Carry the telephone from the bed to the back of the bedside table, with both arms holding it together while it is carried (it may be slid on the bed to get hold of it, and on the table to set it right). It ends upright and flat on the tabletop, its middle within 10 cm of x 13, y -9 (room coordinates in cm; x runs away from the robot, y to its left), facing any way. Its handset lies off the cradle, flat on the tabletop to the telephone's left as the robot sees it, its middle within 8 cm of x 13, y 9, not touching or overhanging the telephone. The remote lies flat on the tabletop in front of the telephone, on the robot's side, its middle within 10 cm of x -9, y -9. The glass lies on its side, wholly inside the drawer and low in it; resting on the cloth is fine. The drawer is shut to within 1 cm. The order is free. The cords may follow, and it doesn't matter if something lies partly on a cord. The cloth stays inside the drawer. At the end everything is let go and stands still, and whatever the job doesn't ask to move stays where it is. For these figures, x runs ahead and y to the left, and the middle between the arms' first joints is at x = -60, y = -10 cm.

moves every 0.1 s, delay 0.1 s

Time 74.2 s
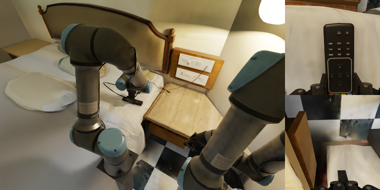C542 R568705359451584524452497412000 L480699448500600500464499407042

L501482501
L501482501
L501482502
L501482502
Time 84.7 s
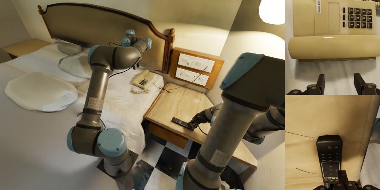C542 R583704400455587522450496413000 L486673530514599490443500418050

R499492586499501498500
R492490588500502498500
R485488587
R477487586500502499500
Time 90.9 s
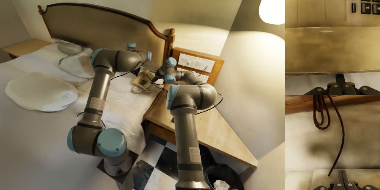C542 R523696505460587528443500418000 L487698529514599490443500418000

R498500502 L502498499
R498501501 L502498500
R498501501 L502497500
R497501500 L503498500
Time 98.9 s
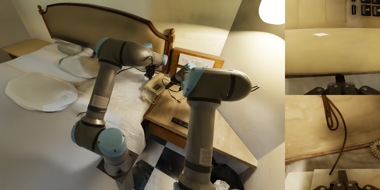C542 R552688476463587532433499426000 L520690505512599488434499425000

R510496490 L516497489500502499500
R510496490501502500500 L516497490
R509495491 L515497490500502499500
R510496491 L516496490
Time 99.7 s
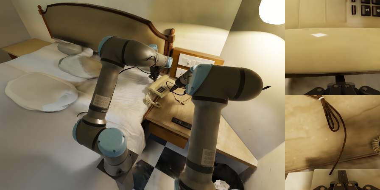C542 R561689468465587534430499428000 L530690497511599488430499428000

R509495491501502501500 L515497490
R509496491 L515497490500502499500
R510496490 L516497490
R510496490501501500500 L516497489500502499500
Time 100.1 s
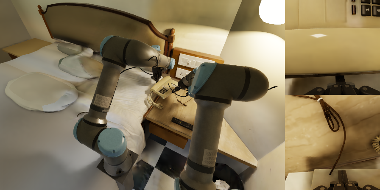C542 R565689464465587534429499430000 L534690494511599487429499429000

R510496490 L516497490
R510496491501502500500 L515497490500502499500
R510496491 L516497490
R510497491 L516498490500502499500
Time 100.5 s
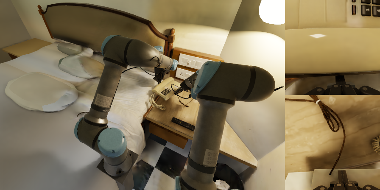C542 R569689460466587535427499431000 L539690491511599487428499431000

R511497490501501500500 L516498489
R510497491 L516498490500502499500
R510497492 L515498490
R510499492 L515500491
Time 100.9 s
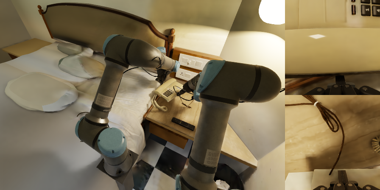C542 R573689456466587536426499432000 L544691487511598487427499432000

R511500492501501500500 L516501490
R511500492 L516501490
R511500493 L515501491500501500500
R511501493 L515501491
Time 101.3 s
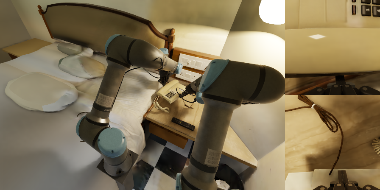C542 R578690452467587536425499433000 L549692484511598487426499432000

R511501494 L515502492
R511502494 L515504491
R511502494 L515505491
R511502494 L514507491
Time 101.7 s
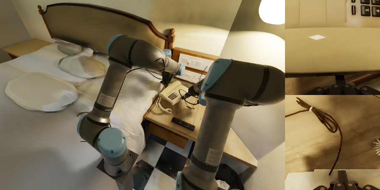C542 R582692450467587536425499433000 L553693481511599487426499433000

R511502494 L514507491
R511502494 L515506490
R511502493 L515506490
R511502493 L515506490
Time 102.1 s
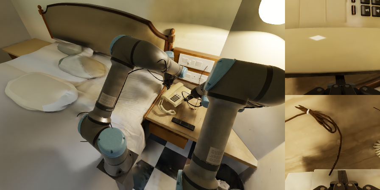C542 R587694447467587536425499433000 L558695478511599487426499433000

R511502494 L514507491
R511502494 L515506491
R511503494 L515506491
R511503493 L515506490
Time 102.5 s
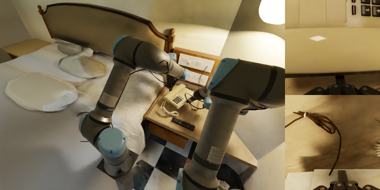C542 R592696443467587536425499433000 L563698475511599487426499433000

R512503494 L515507490
R511503494 L514506490
R511504494 L515506491
R511504494 L515506491
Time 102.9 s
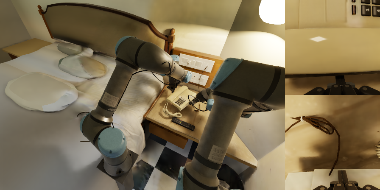C542 R596698441467587536425500433000 L567700473511599487426499433000

R512505494 L516507491
R512504494 L516506491
R509504494 L514505492
R510504496 L514506493
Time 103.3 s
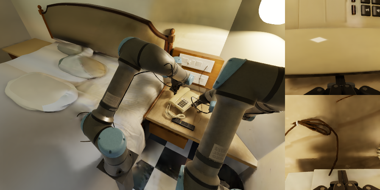C542 R601700438467587536425500433000 L572702470511599487426499433000

R511505497 L514506494
R513506497 L517507495
R510504498 L514504496
R510504502 L514505499
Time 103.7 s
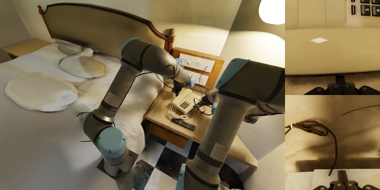C542 R606703436467587536426500433000 L577705468511599487426499433000

R510505505 L514505502
R509504506 L514506504
R507503508 L511505506
R506502512 L510504509
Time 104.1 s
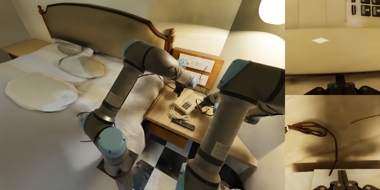C542 R609705437467587536426500433000 L580707469511599487426499433000

R505502511 L508503508
R504503510 L507504508
R503504510 L507505508
R503506510 L506507507
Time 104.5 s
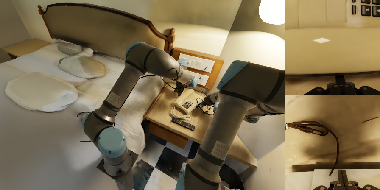C542 R611706441467587536425500433000 L582708473511599487426499433000

R501506507 L504508504
R500506504 L503507501
R500504503 L503505502
R499503502 L502503501
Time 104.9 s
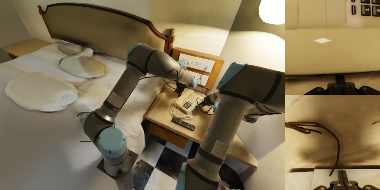C542 R612709443467587536426499433000 L583711474511599487426499433000

R499501501 L502503501
R500501500 L501502502
R501500499 L500502502
R503500498 L498500504
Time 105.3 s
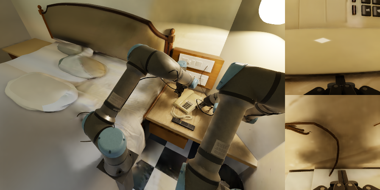C542 R612710443467587537426500433000 L583712475511599487426499433000

R504499496 L496499505
R504494496 L496495505
R503489497 L497491504
R503485498 L498486503
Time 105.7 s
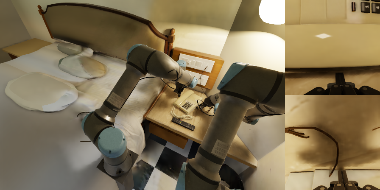C542 R613709441467587536426500433000 L582712476511598486426499433000

R502484498 L499482504
R503483498501500500514 L499481503501497499514
R503482498501500500509 L499481503501494499513
R503483496501500500522 L500480502501488500532
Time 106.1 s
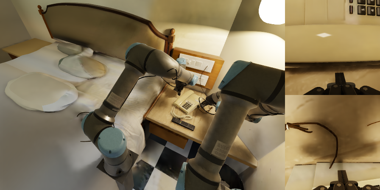C542 R614704440467587537426500433006 L582707476511599487427499432008

R503484494500500500510 L500481502500484500520
R504485493500500500527 L500481501500480501539
R505484493500500500516 L500482501500479500526
R504485493500500500527 L500482501501479501539
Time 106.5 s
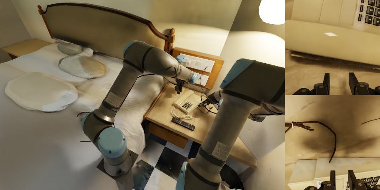C542 R615698438467587537426500433035 L581700477513599490446499416044

R504485493500500500515 L500483501501480500528
R503488495501500500512 L501485501501485500517
R503491496 L500489501501489500500
R501495499 L500493501500495500500
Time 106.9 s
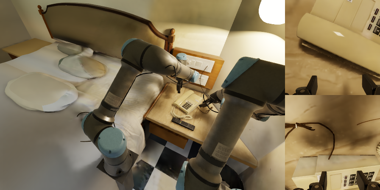C542 R616695436466587537426500433050 L582695477514599494464500407073

R501497500 L500496501
R500498500 L501497501
R500498500 L500498501
R500498500 L500498501
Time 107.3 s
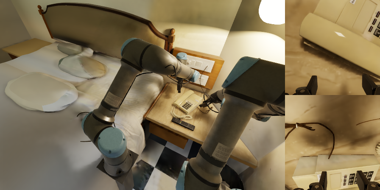C542 R616694436466587537426500433050 L582695477515599494466499406073

hold
hold
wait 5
R501499500 L501500499500498500500
R501498499 L502501498500496500500
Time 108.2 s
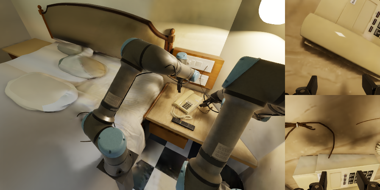C542 R616694436467586537426500433050 L582694477515599494466500406073

R501495498499500499500 L503502496500490500500
R502493496 L504503494500486501500
R503491495498500499506 L505504493500481501500
R503490494498500499506 L507504492500479501500
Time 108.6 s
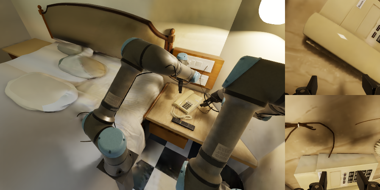C542 R617692435467587537426500433050 L583695476515599496479499402073

R503489494498500499508 L507505492500477500500
R503488494499500498500 L507504491500477500500
R503489494 L506504491500478500500
R503490494498500498500 L507504491500478501500
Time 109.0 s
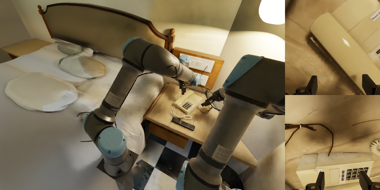C542 R618687432469588535426500433058 L585696472515599501511499401073

R504490493 L507505491500478501500
R504489493498500499500 L507505491500477501500
R504488494499500499506 L506504491500477500500
R503489494498500498507 L506504492500477500500
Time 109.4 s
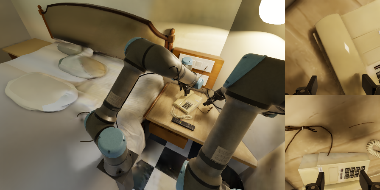C542 R619683430470589533426500433058 L588698469513599505540500408073

R503489494498500498509 L506504492500479500500
R503489494 L506505492500479501500
R503489495499500499500 L505507493500483501500
R504489495499500498500 L504508494500486501500
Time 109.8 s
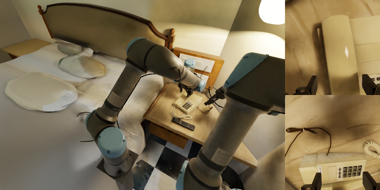C542 R620679428471591531426500433067 L590699467511599509562500422073

R504489494 L502511496500493500500
R504489494498500499500 L500514497500496500500
R504489493498500499507 L499514498
R503489494498500498507 L499513498
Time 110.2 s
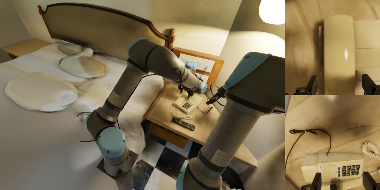C542 R621676426473591530426500433067 L591701466511599510567500426073

R503488494499500498508 L499511499
R503489494498500499500 L499509499
R503490494 L499506499499500501460
R504489494498500499500 L499505499500500501460
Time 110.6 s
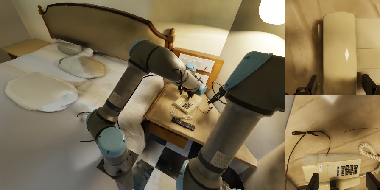C542 R622671424474592528426500433075 L591703466511599510568500426072

R504489494498500498505 L499505499500500501460
R504489494498500498505 L499504499500500501460
R502493497499500499505 L499504499499500500460
R502493497 L498503499499500500460
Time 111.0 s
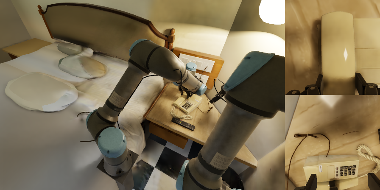C542 R624668421476594526426500433080 L591703466510599510568500426053

R502493497499500499500 L499503499500500500460
R503492496 L499502499
R503492496 L498499499
R503490495499500499500 L498495499
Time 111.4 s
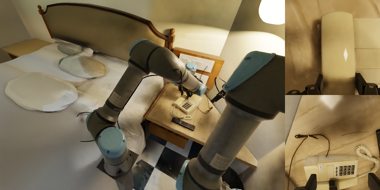C542 R624665420477594525426500433080 L591703466511599510568500426053

R503489494498500498507 L497490500
R503488494498500498507 L498486501
R503490495499500498507 L499486502
R503492496 L500487502
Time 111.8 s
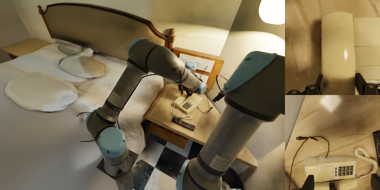C542 R625661418478595523426500433087 L590701466510599509568500426053

R502495498 L500491502
R501498498 L500494502
L500497501
L500497501
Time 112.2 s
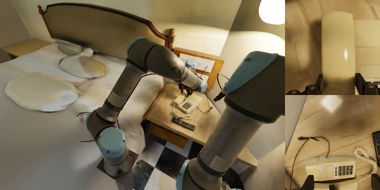C542 R626660417479595523426500433087 L590698466510599510568500426053

L500498500
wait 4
L498500501
L497500502
L494501504499500501490
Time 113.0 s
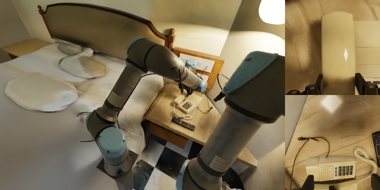C542 R626660417479595523426500433087 L590698467510599510568500426053

L492501506
L489502508498499501490
L488504508
L487504509498499502490
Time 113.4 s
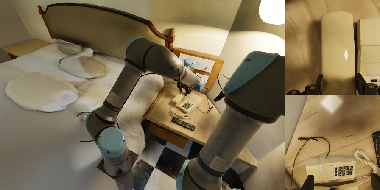C542 R626660417479595523426500433087 L586697469509599508568500427053

L487504509
L486504509498499502490
L486505509
L487505509498499502490
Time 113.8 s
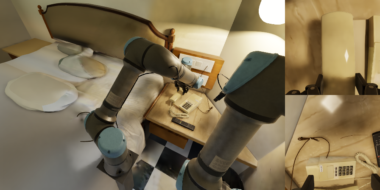C542 R626660417479595523426500433087 L582698472508599507569500427053

L487505509
L487504509499499502490
L486505509499499502490
L487506508498498502490
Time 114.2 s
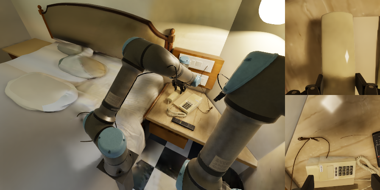C542 R626660417479595523426500433087 L577698476506600506569500428053

L488507508
L488509508498499501490
L488511508
L489512507498499502490
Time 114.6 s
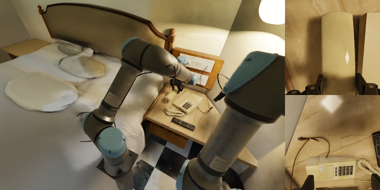C542 R626660417479595523426500433087 L572701479504600504571500429053

L490513507
L490513507498499502490
L490513507
L494509504
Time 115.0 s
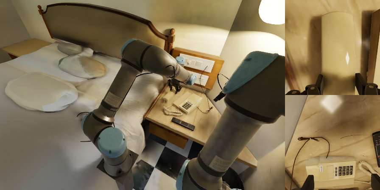C542 R626660417479595523426500433087 L569704481502600502571500430053

L495509502499499501490
L496510502
L496512502
L498511502
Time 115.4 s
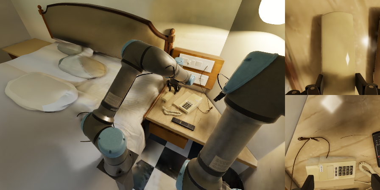C542 R626660417479595523426500433087 L567706482501600501572500431053

L500509501
L500508501
L500506500500500500522
L500505500500500500522
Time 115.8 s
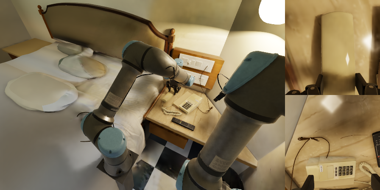C542 R626660417479595523426500433087 L567709483501600501572500431053

L500503500500500500522
L499503499500500501514
L499500499500500501507
L499497499499500500505
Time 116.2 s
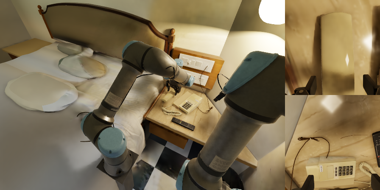C542 R626660417479595523426500433087 L567709483501600502572501431075

L500491499499500500511
L501485501500500500505
L501483502501500500508
L501485501
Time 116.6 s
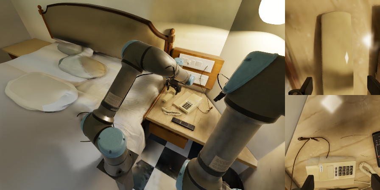C542 R626660417479595523426500433087 L567706483500600501572500430085

L501488500
L501491500
L501495500
L501496501
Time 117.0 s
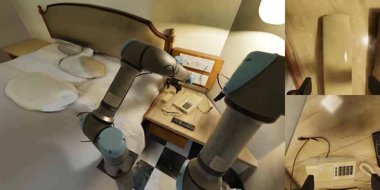C542 R626660417479595523426500433087 L566703482501600501572500430088

L501497501
L501497501
L501497500
L501497500
L501498500
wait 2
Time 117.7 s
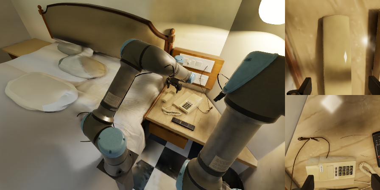C542 R626660417479595523426500433087 L567702483501600501572500431088

L501490495
L501464483502500498500
L498432465504500496500
L494412450506500495500
L489412444506500494500
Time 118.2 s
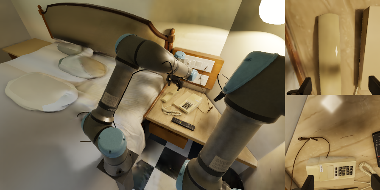C542 R626660417479595523426500433087 L566687474504600504572500431088

L485428448505500495500
L487454464503500496500
L494480483
L498497496
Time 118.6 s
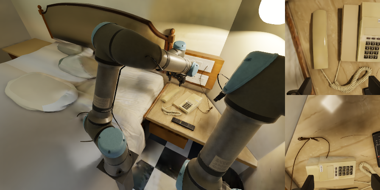C542 R626660417479595523426500433087 L562662458510599510572500431088

hold
hold
hold
hold
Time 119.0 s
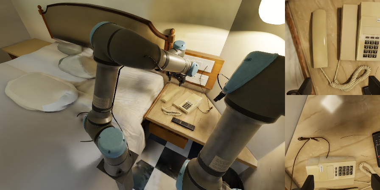C542 R626660417479595523426500433087 L562662457510599510572500431088

hold
hold
hold
hold
